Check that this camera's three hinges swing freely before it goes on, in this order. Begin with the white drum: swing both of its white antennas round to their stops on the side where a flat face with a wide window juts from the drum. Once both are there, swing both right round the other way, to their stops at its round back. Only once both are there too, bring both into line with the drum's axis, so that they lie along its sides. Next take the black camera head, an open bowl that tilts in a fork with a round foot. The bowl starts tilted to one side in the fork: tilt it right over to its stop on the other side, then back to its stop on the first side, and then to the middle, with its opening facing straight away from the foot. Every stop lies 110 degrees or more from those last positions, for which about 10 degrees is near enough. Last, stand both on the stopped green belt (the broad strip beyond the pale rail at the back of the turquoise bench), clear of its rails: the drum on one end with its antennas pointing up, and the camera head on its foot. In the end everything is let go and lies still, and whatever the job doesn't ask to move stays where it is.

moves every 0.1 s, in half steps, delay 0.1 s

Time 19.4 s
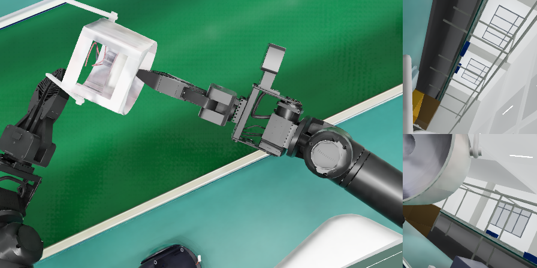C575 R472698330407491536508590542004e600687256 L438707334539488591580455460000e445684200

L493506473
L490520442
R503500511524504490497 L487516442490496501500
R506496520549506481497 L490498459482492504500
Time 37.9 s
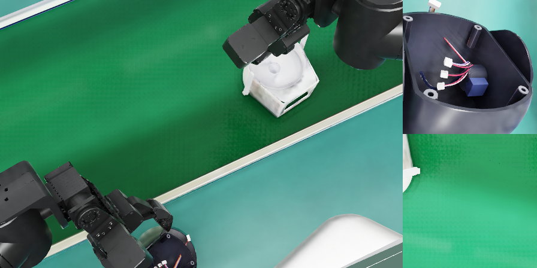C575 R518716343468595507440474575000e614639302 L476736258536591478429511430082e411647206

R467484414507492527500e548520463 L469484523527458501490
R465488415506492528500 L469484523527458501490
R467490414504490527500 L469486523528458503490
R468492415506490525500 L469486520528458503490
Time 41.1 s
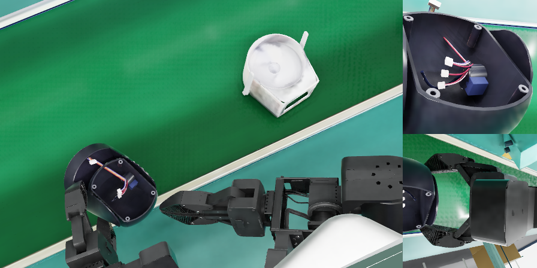C575 R480707274405532504474416548000e625661279 L449725282480558579531580449082e416658176

R455536497513504515500
R489538492523508528500
R504558482519506521500
R497564486513504513500
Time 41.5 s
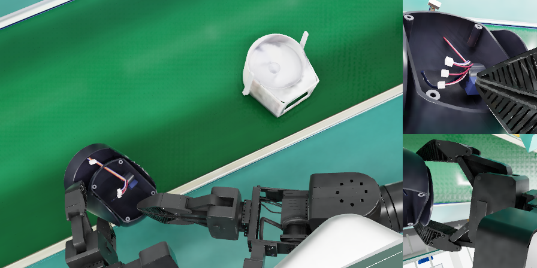C575 R473713274402516511489408538000e616670277 L449726282480558579531580449082e416658176

R484558499507502507500
R477556506e466528483
R516526504499502499526e508506486
R555500501499502499526
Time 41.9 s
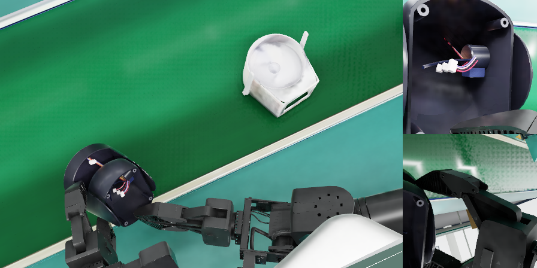C575 R470724273401511512494406534002e612675274 L449726282480558579531580449082e416658176

R540466514500500497522
R504436532500500497508
R478414548499500501500
R468418553499500499500
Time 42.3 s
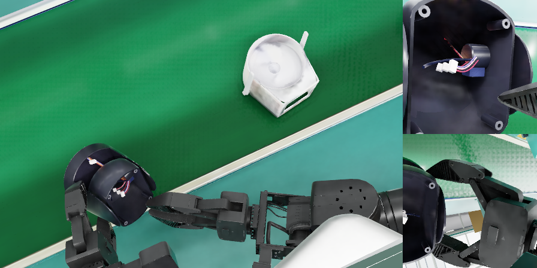C575 R475716276402514512492407535026e618671275 L449725282480558579531580449082e416658176

R472432543
R478444534
R490472518
R496486510
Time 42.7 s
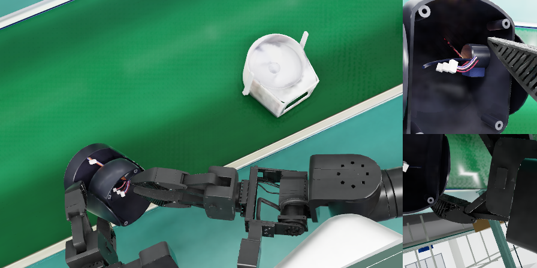C575 R471705283402514512491407536026e617668279 L449725282480558579531580449082e416658176

hold
R501500504
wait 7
R476504504494498494500
R455508509490496493500
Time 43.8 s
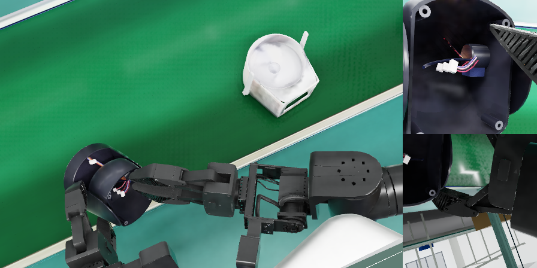C575 R470705284402516512490408537026e616668280 L449725282480558579531580449082e416658176

R458498512494498497500
R472502509496498496500
R484502504497498497475
R492498503500500500475
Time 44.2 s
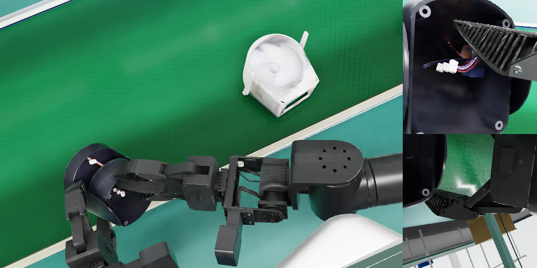C575 R463706286402520509485410541022e611670282 L449725282480558579531580449082e416658176

R497500500500500500483
R499500499500500500494
R501498496507502507494 L503504497496500493490
R506496491514506511494 L506508497491498483490
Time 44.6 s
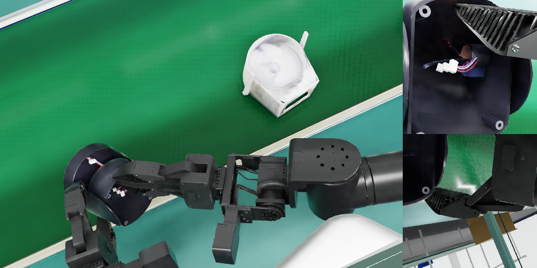C575 R462705286402519509486409540008e610670281 L449725282481558579532580449082e416657176

R508496483524508518494 L508516491486496472490
R511494477533510524494 L507518490484494465490
R511496474536508524494 L508518489481494462490
R511496474536506524494 L507518487481494462490
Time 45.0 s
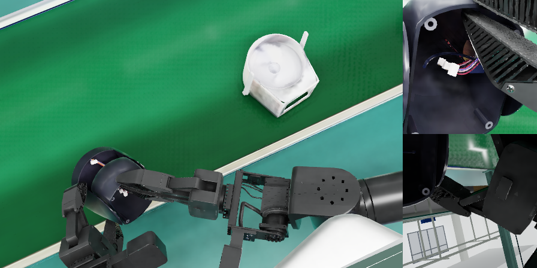C575 R465704284402502518501402520008e610674277 L452728281493569572550565442082e414654174

R511498474536504527494 L508516489483494463490
R511502474534502525494e480530466 L508516486480494463490
R511504474534502525494 L511514486480494463490
R511502477536500527494 L511512489481492462490
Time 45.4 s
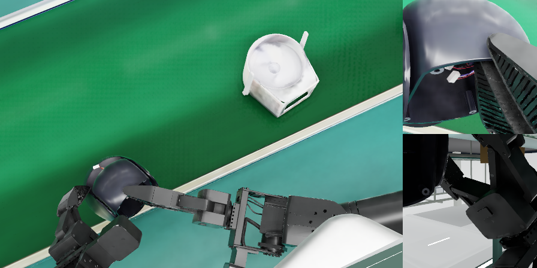C575 R468704280404479518520402493008e607679271 L456732279512578562567539437082e412649172

R510506479536498527494 L513512487481492462490
R510508479536496527494 L513510487481494465490
R507508482530496521494 L508508489484496470490
R506508486523496517494 L507506490486496475490
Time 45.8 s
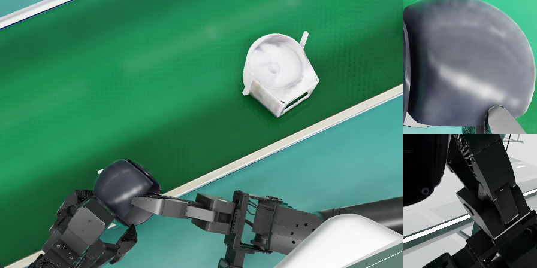C575 R471705276410457509538413469008e599683267 L461733276532579552577511437082e411647171

R503504491516496513494 L504504493491496483490e506510497
R500504494511496508494 L500504497494496489490e507510496
R501502496507498504494 L500502500497498494490
R500498494
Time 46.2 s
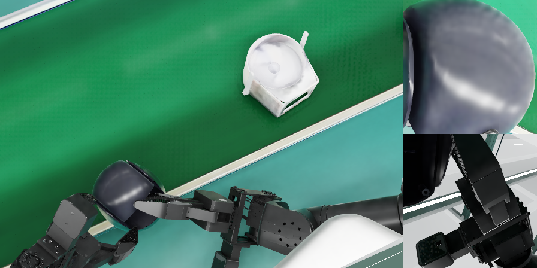C575 R471706275414450502545420461008e593685266 L462734275540578548579498438082e412648171

R500496492
R500498492
R500498492
R501498493
R500498494
R500498494
R500498494
R500498494
R500498494
R499498496
R500498497
R500498497
R499498496
R500498497
R500498497
R500500497
R500500497
R497496500491500494493 L494500503503500508490
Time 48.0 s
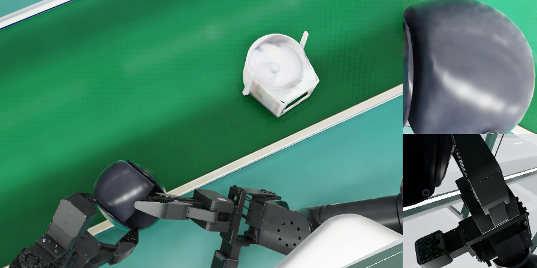C575 R471706275414449502546420460008e594685266 L462734275541578548578497438082e412649171

R494494503484502487493 L489500506507502516490
R492492509474504480494 L486498506511504525490
R487492513464506473494 L480500503514504534490
R489490514463504472494 L483496503516506535490
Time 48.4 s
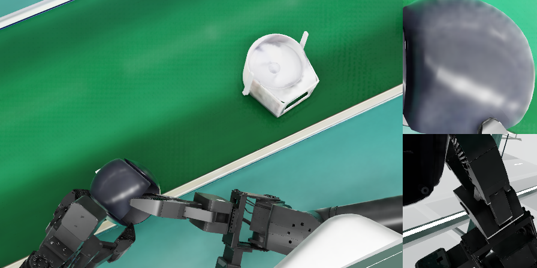C575 R469705276409461510535411471008e600683268 L459733277529579553577513438082e412649171

R490490516462502473494 L486494503516508535490
R489492520462500473494 L487492504516508535490
R489494523462500473494 L489492506516506535490
R487496524464498473494 L490490507516506535490
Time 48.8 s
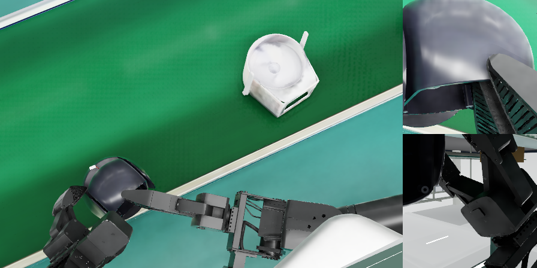C575 R466704279403485519515401498008e608678271 L454732279510577562567541438082e412650171

R489498523463496475494 L493490504514506534490
R487500524462494473494 L496486504516506532490
R486502523463492472494 L496486504517506534490
R487506521464490473494 L497484506517508534490
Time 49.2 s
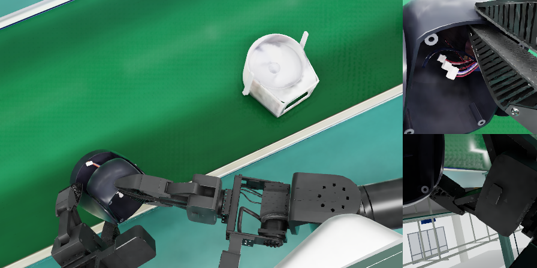C575 R463704283402509516496403526008e611674276 L450729281493570571551564442082e414654172

R487508521464490473494e492488523 L501484504514508534490
R492508517473492479494e490494516 L503486503511506525490
R494508514482494485494 L507490501509504517490
R499508507490496490518 L508496500504502507490
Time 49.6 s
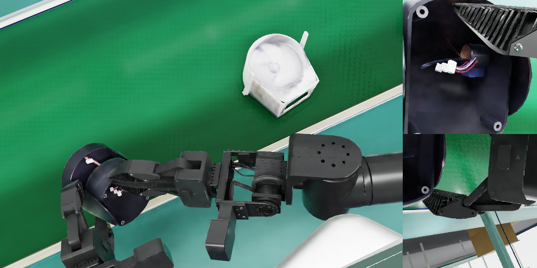C575 R461705286404527506479413545008e609672280 L448726282481559578533579448082e416657175

R501504507496500496518 L510500499
R521500504497500497517 L508500497
R540494505497500497508 L504502496
R555518493491500489500 L504502496
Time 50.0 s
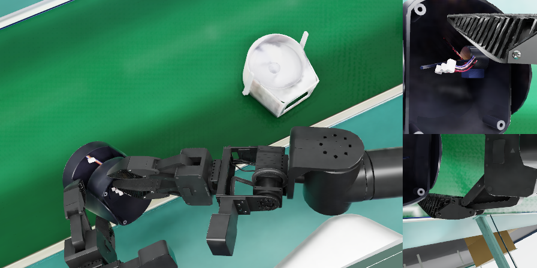C575 R463705285404529503476415547024e611670281 L449725283480557579531581449082e416658176

R561542476487498482500 L504502496
R553570457481494476500 L504502496
R542588449477492472500 L503502497
R531576457480494475500
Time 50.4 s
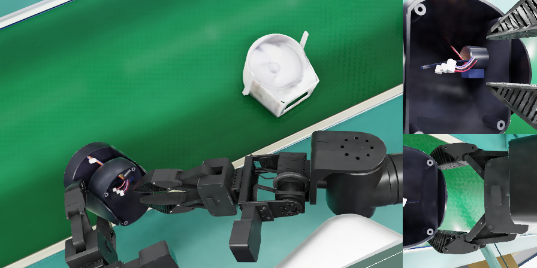C575 R473714278408540496465424554026e617668280 L449725283481558579531580449082e416658176

R525560472484496479500
R514532489491498489500e500508489
R507516501e501506490
R503506508
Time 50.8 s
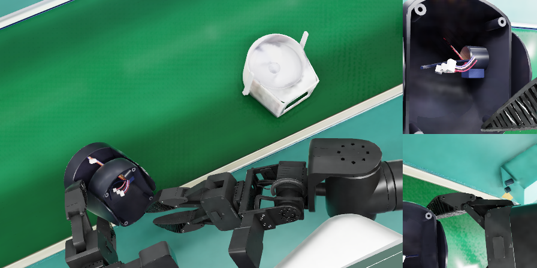C575 R476723272413548490455432559026e617669278 L449725282481558579531580449082e416658176

R504506510
R504506507
R504506507
R503506506
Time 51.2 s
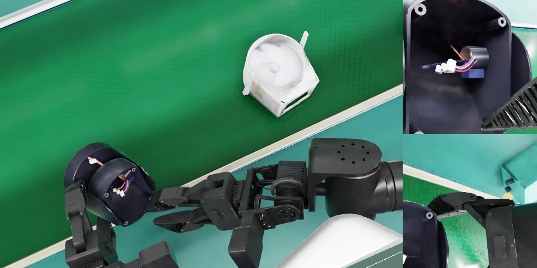C575 R476723272413549490455433559026e617669278 L449725282481558579531580449082e416658176

R503504506
hold
hold
hold
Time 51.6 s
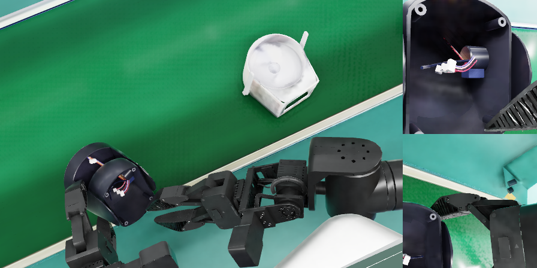C575 R477723273414549490455433559026e617669278 L449725282481558579531580449082e416658176

hold
R480512500504502504500
R460524497510506507500
R465522490507504507500
R477516486504502504500
R489510497501500501474
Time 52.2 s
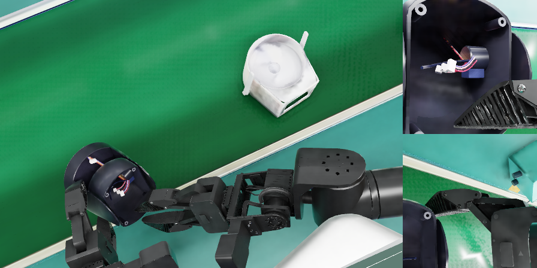C575 R471727273411546495460428557026e613673276 L449725282481558579531580449082e416658176

R494504492499498501474
R499504499500500500483
R497500497500500500493
R499496496494502494493 L497498503504504507490
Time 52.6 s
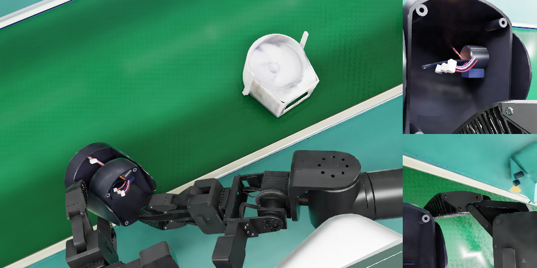C575 R470728273411546495460428557008e611674276 L449725282481558579531580449082e416658176

R501492493487502490493 L497494506507510513490
R503486489476500485494 L496488510510516521490
R504482487467500479494 L493482513514520528490
R503480489464500479494 L496482513516520532490
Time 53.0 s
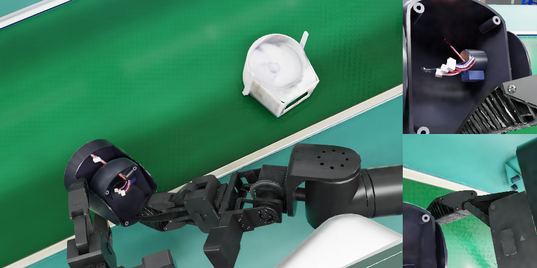C575 R471726272416554490454441566008e610674277 L449723284482550584517586452082e415657176

R503480489466500480494 L496482513516520532490
R504480490465498482494 L499484513516520530490
R503478491463496483494 L499482513516520530490
R501478493462494485494e469508506 L500480511514520531490
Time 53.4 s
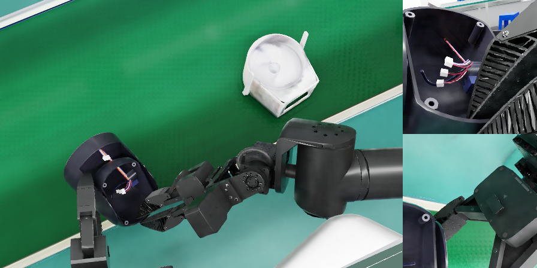C575 R472723270425561474447468578008e606674280 L450719287486536592490592463082e414656177

R500478494463492486494e466508506 L500480511516520532490
R501480496462490488494 L501482510517520531490
R501480499462490488494 L503482508516520530490
R501480501463488489494 L504480510514520531490
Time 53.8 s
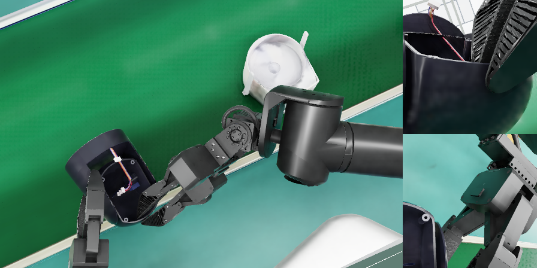C575 R473719269434558453440497580008e599674282 L451715289494522597465591477082e414655178

R501482504462486490494 L506480508516520532490
R501486504469488492494 L504486507514516525490
R500490503476490493494 L501490504511514520490
R501494501483492497494 L501492504507510516490
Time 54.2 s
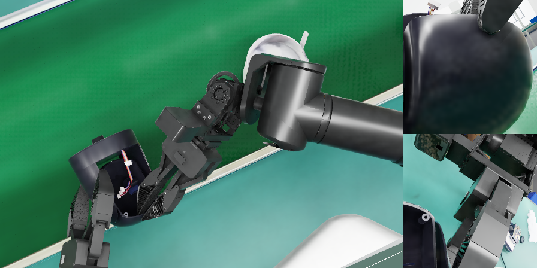C575 R474715270443548434434520572008e591673285 L454711290504511599446584493082e413654179

R500496500487494499494 L497494503504506510490
R500498497493496499494
R497496497 L494500500
R499496496 L496502499
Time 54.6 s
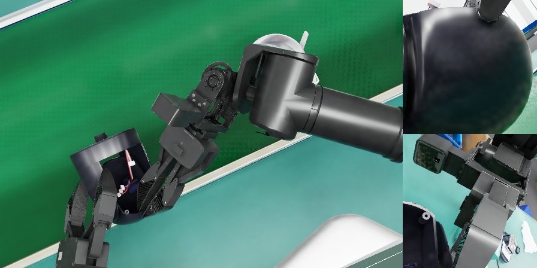C575 R474715271445544429432526568008e588673286 L454710291508509599441581497082e413654179

R500496494 L496502499
R500496494 L496502499
R500496494 L496502499
R499498496 L496504499
R499498496 L496504499
R499498496 L497504500
R500498497
R500498497
R500498497
R500498497
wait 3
R499502496509504503493 L494506497496494496490
R499506493516508504493 L491510497493490487490
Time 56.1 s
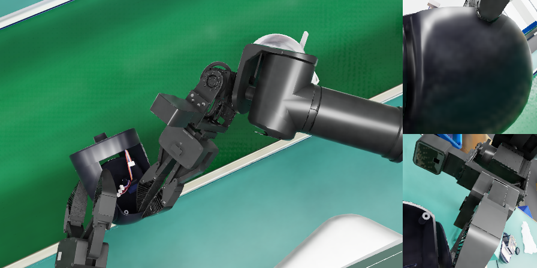C575 R474715271445545429432525569008e589673286 L454710291507509599441581497082e413654179

R499514493528512505494 L489516497489484477490
R497520494537516508493 L486512497486480472490
R500522494540514511493 L490512496486478469490
R500524494538512512493 L491512494486478469490
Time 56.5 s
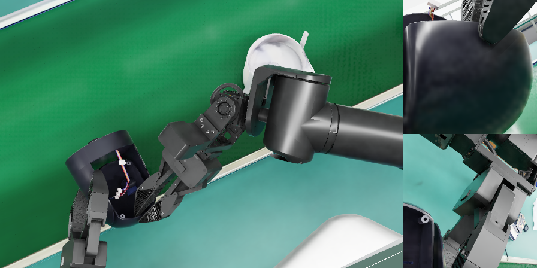C575 R472717270437554445438505578008e596674284 L451714289497518598456588482082e413654178

R499524499538512512493 L494512494486480469490
R500524500540510514493 L497510494487480470490
R500522503540508517493 L497508494487480470490
R500524506538508515493e532508470 L500512494486480469490
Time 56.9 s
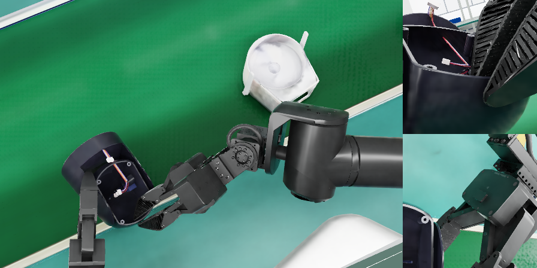C575 R471721269427560467444476580008e603675279 L449719287488532594480592466082e414655177

R497524509538506518493e528508469 L501510493486478469490
R496522510538504521493 L503510491487478470490
R499522513538504521493 L508510491488480469490
R496520516537504522493 L508508491488480469490
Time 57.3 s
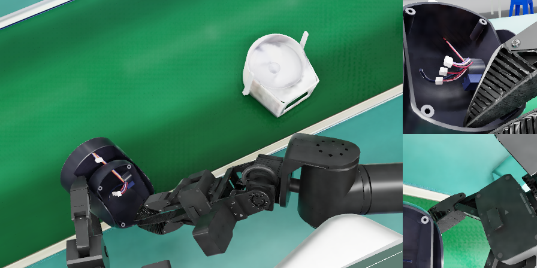C575 R470725270418556485451448570008e609676274 L448723284481546587507589454082e414656177

R496516516531502520493 L508504494490484473490
R497514517524500515493 L510502499493486479490
R499508516517502511493 L510498501496490484490
R499506516513502510493 L511494503499494490490
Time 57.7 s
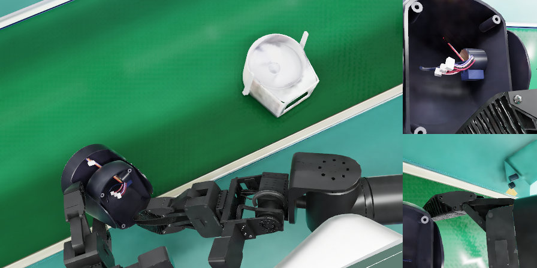C575 R469728271412547494459430558008e611676273 L448726282480557580527581449082e416657176

R500502514509502506493 L510492504
R502502513 L510492507
R502500513 L510492507
R502500513 L510492507
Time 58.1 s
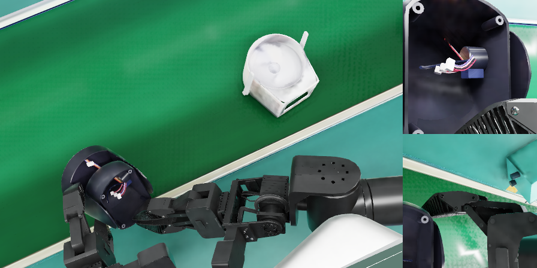C575 R469728271411545495461427556008e611676272 L448726281479559578530580448082e416658176

R502500513 L510492507
R502500513 L509492506
R501500510 L507494504
R501502507 L506496503
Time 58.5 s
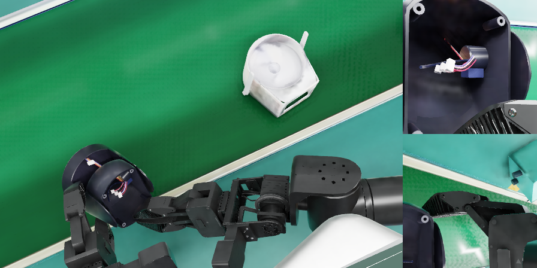C575 R469728272410544496461427556008e611676272 L448726282480558579530580449082e416658176

R500502506 L504498501
hold
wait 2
R501500501500500500518
R501500501500500500518
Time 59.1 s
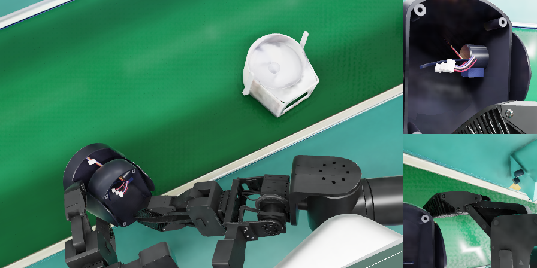C575 R469728272410544497462426555008e612676272 L449725282480558579530580449082e416658176

R518492501500500500515
R534484500500500500506 L494502497
R554474500 L493510507494498492490
R564468498 L492516517490496482490
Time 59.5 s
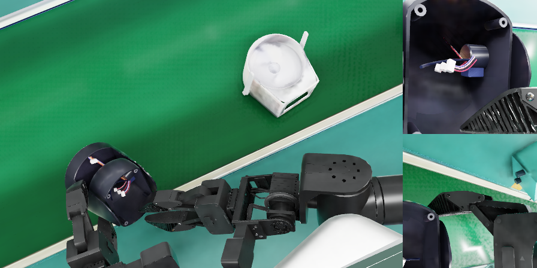C575 R474726273410544497462426555024e616673272 L450726282482559579532579448082e416658176

R571466499 L480516540486492469490
R569464498 L478522554480488458490
R558472498 L468516564481486456490
R545478497 L474516567481486453490
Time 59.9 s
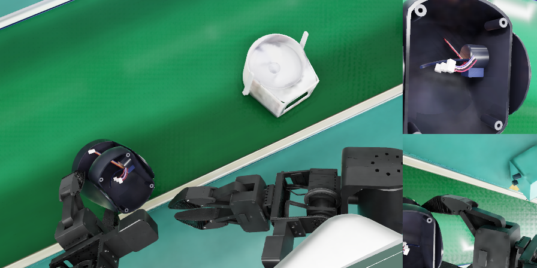C575 R488719274410544497462426555024e628663273 L450733288497574568554558439082e415658179

R532484496 L472520565480486455490
R523488497 L472520565480486455490
R511492497 L475528562478488453490
R503496497 L476534561478488453490
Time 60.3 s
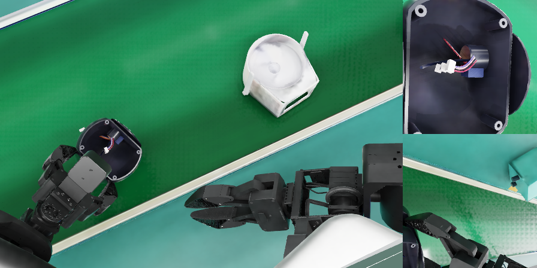C575 R494716274410544497462426555024e634657273 L448739299520581554574524437082e417661187

R500498494 L481556548484488465490
R500500494 L485578535490490476490
L494572511493496487490
L496550501
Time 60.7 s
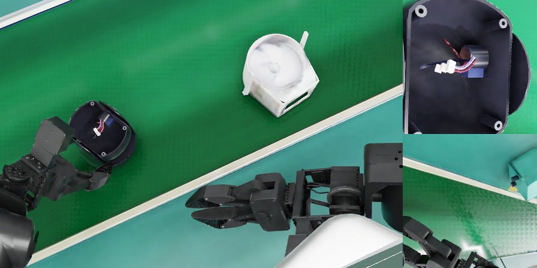C575 R494716274410544497462426555024e634657273 L445751307535580548580500441082e421666198

L499522501
L501512501
L501504501
hold
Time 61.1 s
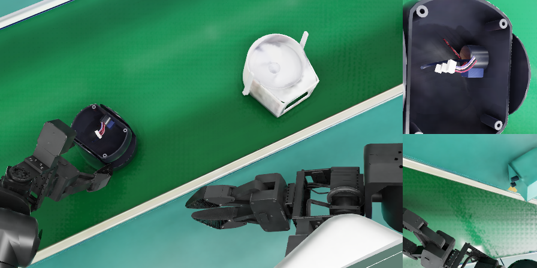C575 R494716273410544497462426555024e634657273 L445756308536580548581499441082e423668200

hold
hold
L500500497500500500514
L500500497500500500512
L496490493499500499510
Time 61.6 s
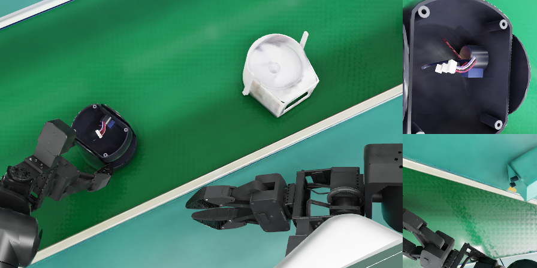C575 R494716273410544497462426555024e634657273 L445756308536580548581499441084e423668199

L489480486499500499506
L473452470
L462428456
L460430461
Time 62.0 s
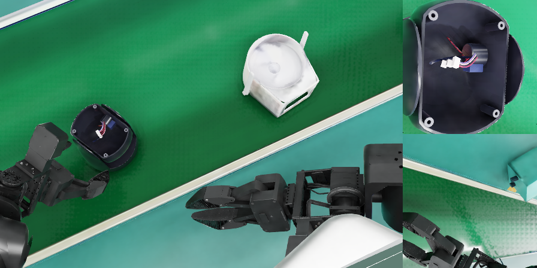C575 R494716273410544497462426555024e634657273 L443749303537580547580497441093e420665195

L469444469
L481462476
L483474483
L491488492
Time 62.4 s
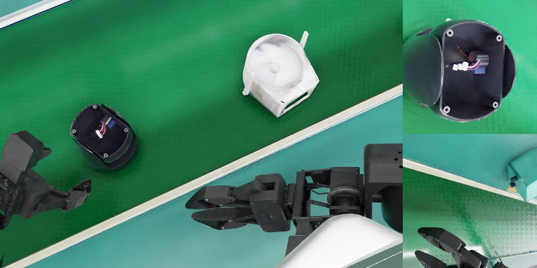C575 R494716273410544497462426555024e634657273 L438739298537580547580498441093e415658188

L496496496
hold
L496500499
L496500499
